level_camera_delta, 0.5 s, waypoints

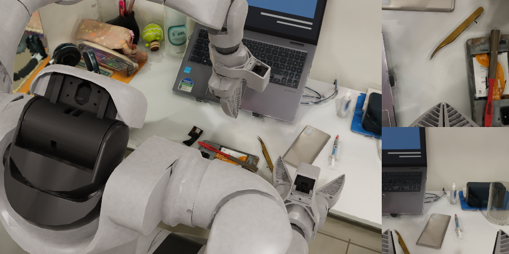R 245 825 679, 34 35 87, 93 1 -37, 119. L 107 915 938, 11 98 13, -50 17 -85, 0. Camera 1009, 0 72 70, 100 0 0

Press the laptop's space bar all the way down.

L502495648535486486500
